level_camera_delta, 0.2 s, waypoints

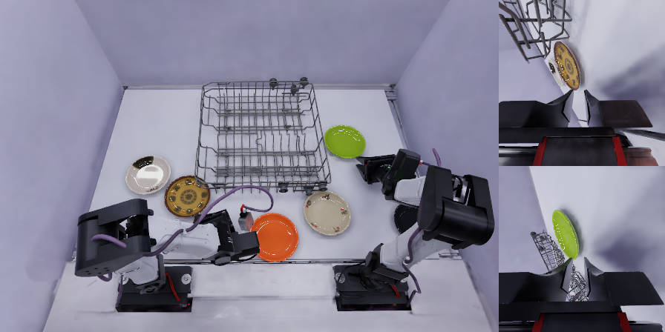R 393 816 493, -1 60 80, 15 79 -59, 26. L -141 811 280, -24 61 76, 31 79 -53, 25. Camera 858, 1 86 50, 100 -1 0

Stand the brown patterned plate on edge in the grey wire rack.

R500500500500500500499 L504502504502502501501
